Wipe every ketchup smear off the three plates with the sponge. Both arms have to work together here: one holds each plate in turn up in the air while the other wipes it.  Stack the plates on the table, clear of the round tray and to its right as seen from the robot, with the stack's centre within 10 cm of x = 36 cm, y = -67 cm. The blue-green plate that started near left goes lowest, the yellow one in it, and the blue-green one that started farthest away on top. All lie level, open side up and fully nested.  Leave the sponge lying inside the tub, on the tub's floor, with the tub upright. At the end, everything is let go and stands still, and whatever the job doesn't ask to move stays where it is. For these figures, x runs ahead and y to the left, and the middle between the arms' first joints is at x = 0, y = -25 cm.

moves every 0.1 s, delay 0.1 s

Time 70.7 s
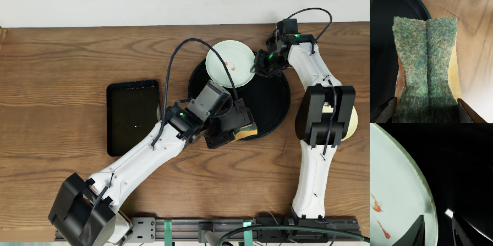C570 R561715377465591521590539480016 L529680313560579514524499403048

R500499500500499500494
hold
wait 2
R501487500499500499497
R501475500497501499497
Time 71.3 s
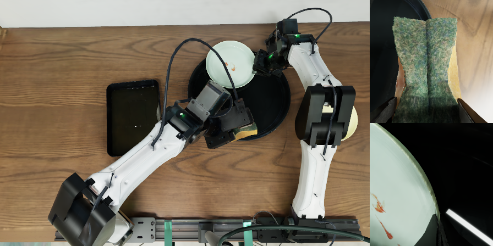C570 R560715377465591521590539480003 L529680313560579514524499403048

R501459500497501500497
R500446501499502500497
R500455490502501500497
R500470480504500500497
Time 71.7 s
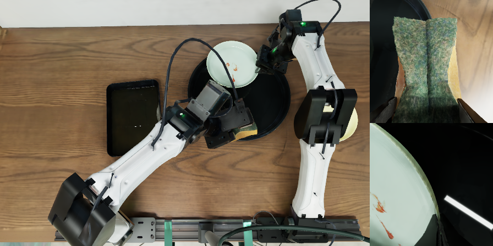C570 R561706372466593511590536475003 L529680313560579514524499403048

R500479470
R499474466503499500497
R499471466505498500497
R499473468506497500497
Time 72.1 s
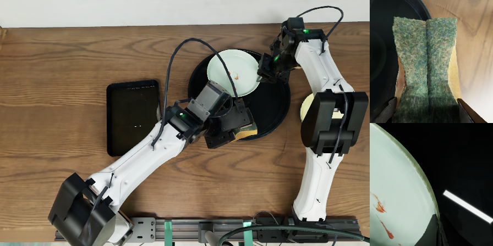C570 R561704361466594507590535474003 L529680313560579514524499403048

R499476466506497500497
R499479463505496500497
R498481465504496500497
R498481466505496500497
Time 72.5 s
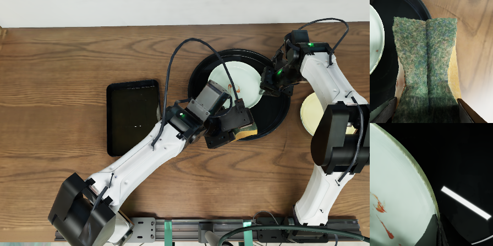C570 R561701347466594506591534476003 L529680313560579514524499403048

R498483464505497500497
R499483465505497500497
R499483465505497500497
R499485464505496500497
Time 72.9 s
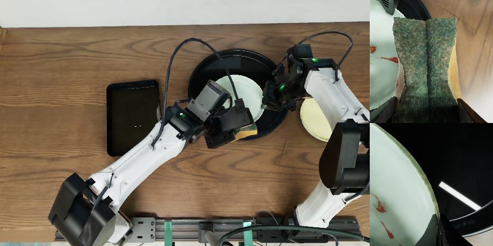C570 R561700334466594504592534478003 L529680313560579514524499403048

R499487466504496500497
R499487468504497500497
R499489470504497500497
R499490472504497500497
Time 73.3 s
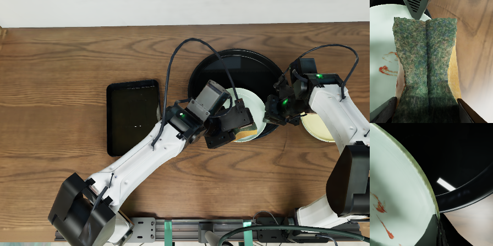C570 R561698322466594502592534481003 L529680313560579514524499403048

R499490477504497500497
R499491484504498500497
R499492486503498500497
R499493487503499500497
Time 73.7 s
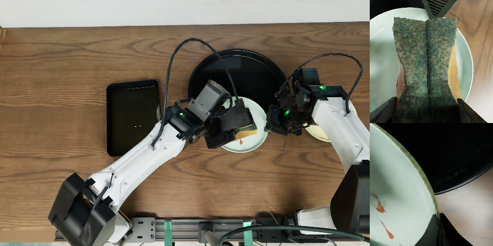C570 R561697315466594502593534483003 L529680313560579514524499403048

R499493487503499500497
R499493488503499500497
R499493489503499500497
R499494489503499500497
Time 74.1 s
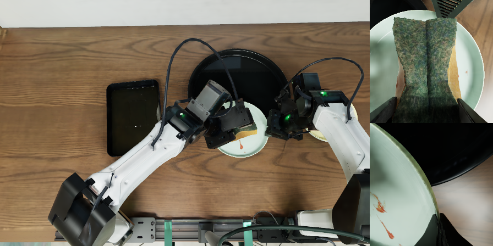C570 R561697312467594502593533483003 L529680313560579514524499403048

R499494489503499500497
R499494492
R500494495
R500494497
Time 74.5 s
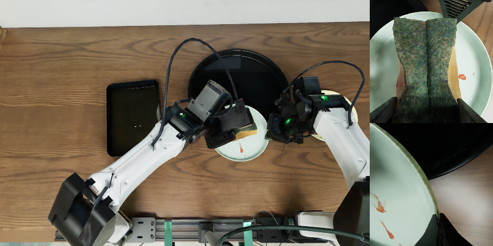C570 R561697309467594502593533484003 L529680313560579514524499403048

R500494497
R500494497
R500494497
R500496498
R500498499
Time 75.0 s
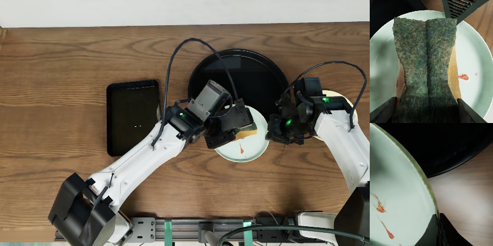C570 R561696309467594503593533485003 L529680313560579514524499403048

hold
hold
hold
L505509508499505501490
L511518515499510502490
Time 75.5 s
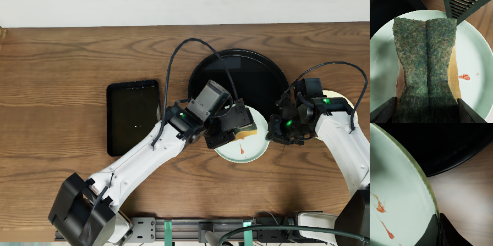C570 R561696308467594504593533485003 L529680313560579514524499403048

L507528518500516501490
L500528516501521498490
L499513511502518496490
L500510504503521494490
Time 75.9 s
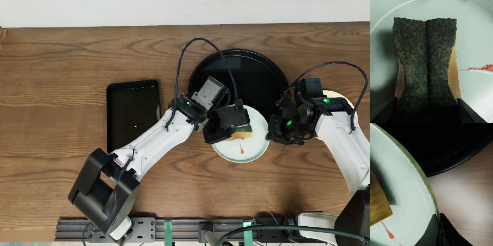C570 R561696308467594504593533485003 L529694317556582503513495401048

L499510498504523494490
L499511490503526495490
R498498502 L500511483503527497490
R497497503 L503508478502528499490
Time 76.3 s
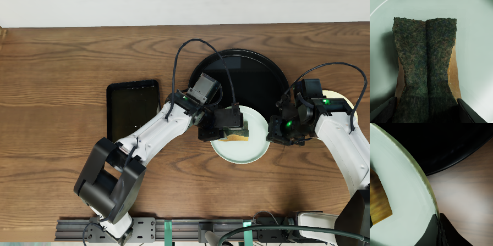C570 R561696308468595503593532485003 L528696317560580495495497400048

R497497503 L506506477502528500490
R497497503 L510506481502527500490
R497497503 L515506483502527500490
R497497503 L519506491501526500490
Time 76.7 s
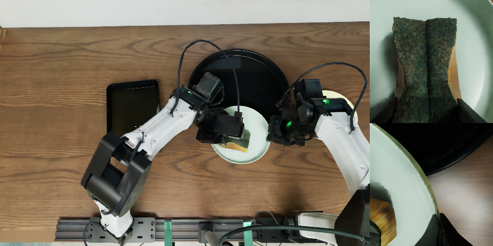C570 R562696308469595503594532485003 L530697311557579479467498406048

R497497503 L522506499501525500490
R497497503 L521507510501522500490
R497497503 L520507517502519500490
R497497503 L514507524502514499490
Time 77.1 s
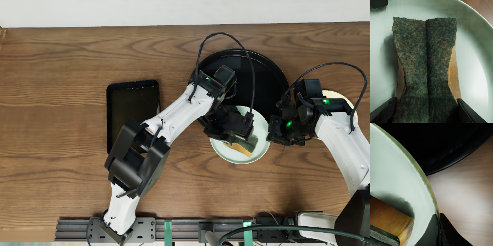C570 R561696308468595503594532485003 L536697311550579464447495415048

R497497502 L508508529502510499490
R498498502 L497508528501506499490
R500498502 L487509529501504499490
R500498502 L477509519
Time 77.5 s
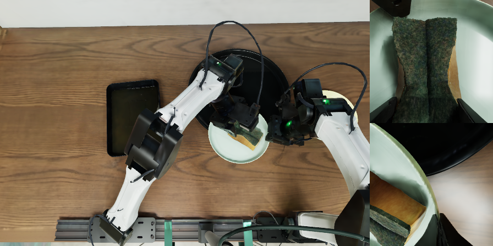C570 R561696308467594503593533485003 L540696317547578459438496421048

L471510509502501500490
R502500500 L472512492
R503501500 L472511480502500504490
R503501501 L478509472502500506490
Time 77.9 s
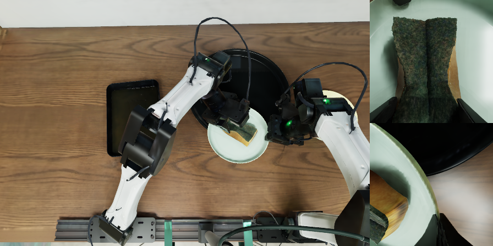C570 R560695308465594503593535485003 L535696320552575459438500422048

R502500502 L485509467501501507490
L494508473501500508490
L504508476500500508490
L512507485500500508490
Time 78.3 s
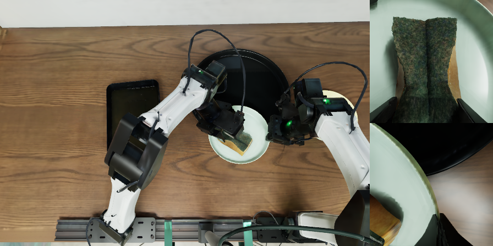C570 R561696308467594503593533486003 L532697312552576461437503422048

R498499501 L516506493499499507490
R497499501 L515505500500499506490
R497499500 L513506504499499505490
R498500498 L501508499498499505490
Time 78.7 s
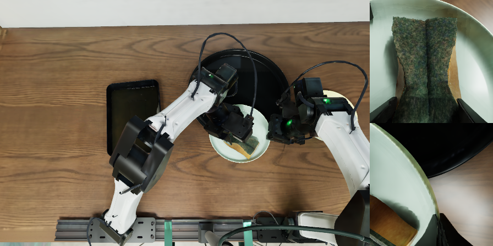C570 R561695309468595505594532486003 L537696311549578462437502423048

R498501498 L491508494499499504490
R498501498 L483508492499499504490
R499501498 L475508490498499504490
L485508492498499505490
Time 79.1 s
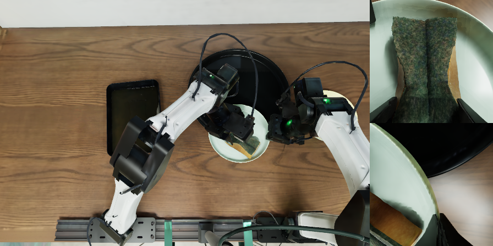C570 R561695309467594504593533485003 L536696310550578462437503422048

L497509496499500505490
R501502499 L505509499499500505490
R502502499 L510509503499500505490
R501502499 L510509512499498505490
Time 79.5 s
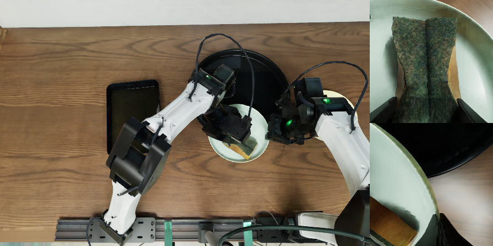C570 R560695309466594504593534485003 L535696310550578462438502422048

R501502498 L507509519499496505490
R500501498 L499498521498490505490
R500501498 L493487520498485504490
R500501498 L488472516499479504490
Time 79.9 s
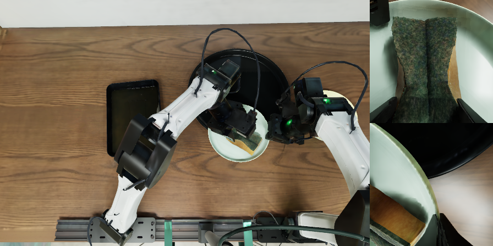C570 R560695309466594505593534485003 L538696314550578462440500420048

R502502498 L486457512499475503490
R503502498 L484450507501475501490
R505503498499499497497 L485448502501476499490
R505503498499499497497 L489464499499483499490
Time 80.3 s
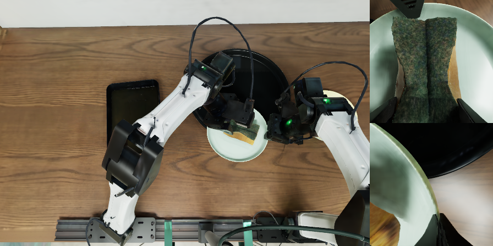C570 R559695309464593505592536485003 L534687317555579473458499409048

R505503498499499497497 L493480499498489500490
R505503499499500497497 L495492499498494501490
R504502500 L496495499498496501490
R503502500 L496494500499497500490
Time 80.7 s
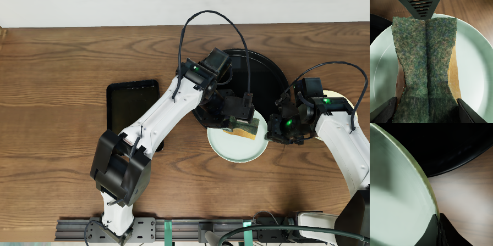C570 R560695309465594504592535485003 L533681318557580479467498406048

R502501500 L497494499
L497494499
L498494498
L499494499
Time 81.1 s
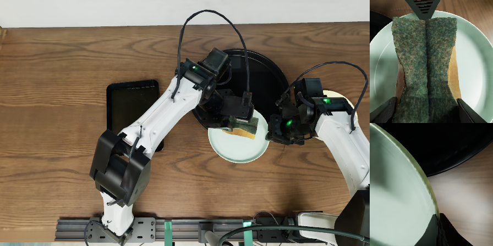C570 R561695308466594504593534485003 L532681318557580479469497405048

L499495499
L499498499
hold
hold
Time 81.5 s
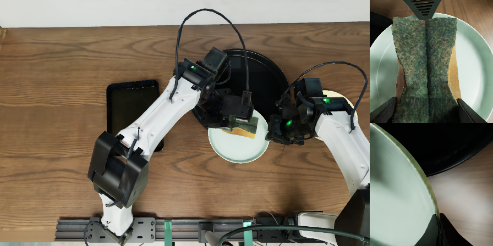C570 R561696308467594503593534485003 L532680318557579480469498405048

hold
R510499502501504500497 L487502502500497499490
R520499502501508500497 L474504505500495499490
R529499502501511500497 L464503509501493499490
R532499501501512500497 L463502511502493498490
R533499500501512500497 L463503510502494498490
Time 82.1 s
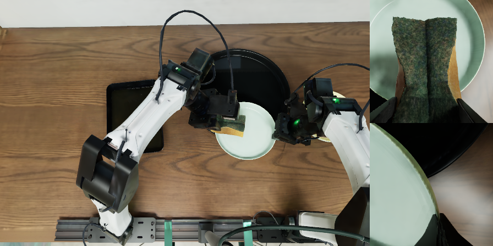C570 R567696309467594506591534477003 L521681319558580483478495403048

R522499499501508501497 L477502506502497498490
R521499499501508501497 L477503506502497498490
R524498500501509501497 L473504507502497498490
R530498500501512501497 L464505509502495498490
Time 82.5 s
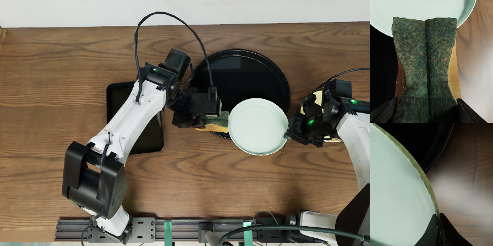C570 R574695310468594510589534468003 L512682321559580488485495401048

R520498501501508501497 L476503507503498497490
R520499502501508501497 L477502506503498497490
R524499503501510501497 L474503507503497497490
R531499503501513501497 L465504509502495498490
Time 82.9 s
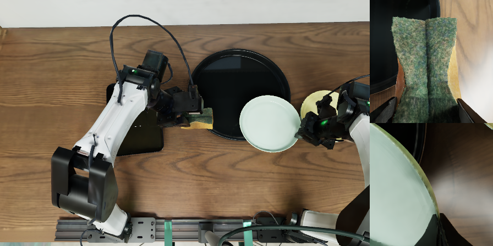C570 R582695309469594514584534458003 L500683323560580492493496400048

R521498503501509501497 L477503507502498498490
R521498503501509501497 L477503506502499498490
R525498503502510501497 L473504505502498498490
R531499503501513502497 L464506507502495498490
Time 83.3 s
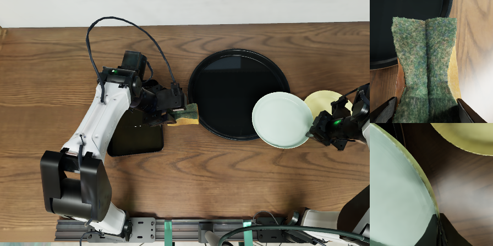C570 R591695310471594517579534449003 L490684326560580498501497400048

R521499503501509502497 L476504505502498498490
R521499504502509502497 L476503504501498498490
R524498503502511501497 L473504505501498498490
R531498504502514501497 L464506508502495498490
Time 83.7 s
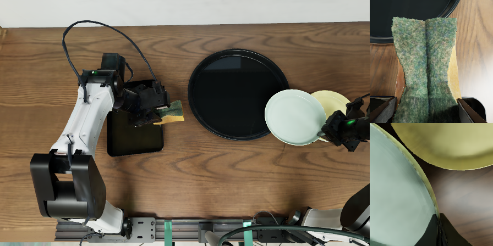C570 R599695310473594520573534441003 L479686328560580503509497400048

R521498504502510501497 L476506506502498498490
R522498505502511502497 L477509505500498498490
R525498505502512502497 L473511506500498498490
R532498505502515502497 L464514508499495498490
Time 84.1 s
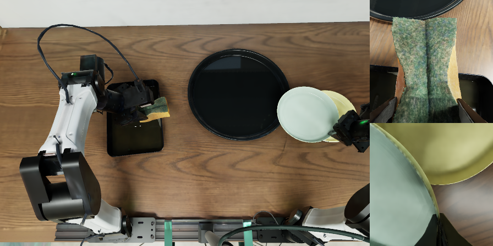C570 R608695310476594524565534432003 L466686330560579511518500402048

R522499504502511502497 L476514507499498498490
R522500504502511501497 L482522507499500498490
R526500505502513501497 L482530508500500498490
R532501505502515502497 L477538508499499497490
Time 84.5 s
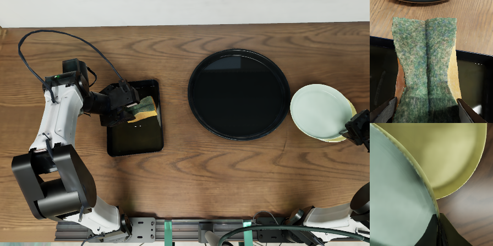C570 R615695311478594526558534426003 L457688331559579514524499403048

R529510504502513502497 L484546504498500497490
R522516504502510502497 L495546502498502497490
R515519503501507502497 L502542500498503497490
R511517501501506502497 L503536499498503497490
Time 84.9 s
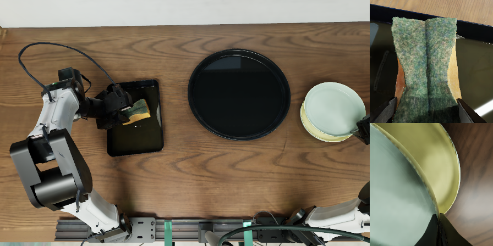C570 R626698312482594530549535420003 L450701333559579516527500404048

R507513500501505502497 L503528499498503498490
R502513498501504503497 L503525499499502498490
R499515498500503503498 L502523499499502498490
R496517497500503504497 L503523498498502497490
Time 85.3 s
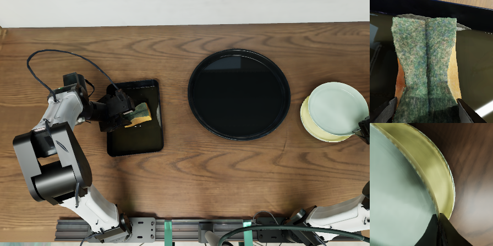C570 R629701313484594532547535419003 L450707333559579517526501404048

R494518495499503505497 L503523498497502497490
R492517493499503505497 L503521498498502497490
R493516494499502504497 L503520498498502497490
R493516494499502504497 L503520498498502498490
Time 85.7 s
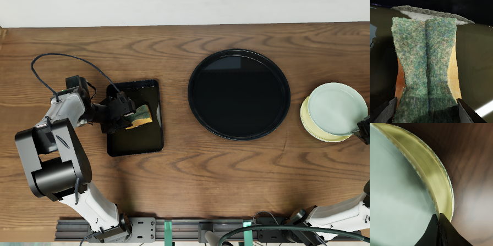C570 R630704314485594532547535419003 L450710333559579516526500403048

R493516494499502505497 L503519499499502498490
R492514493499502505497 L503516498498502498490
R492512493499502504497 L503514498498502497490
R493510494499502504497 L503513498498502497490
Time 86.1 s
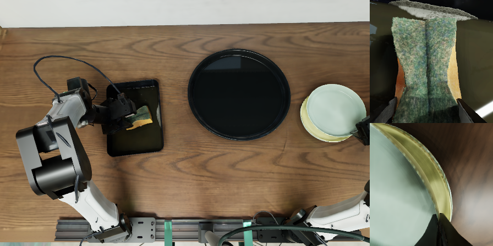C570 R630706314484594532547535419003 L450712333559579516526500403048

R493509494499502504497 L503512498498502498490
R493508494499502504498 L503511498498502498490
R493508494499502504497 L503511498498502498490
R494507496500502503497 L503509499
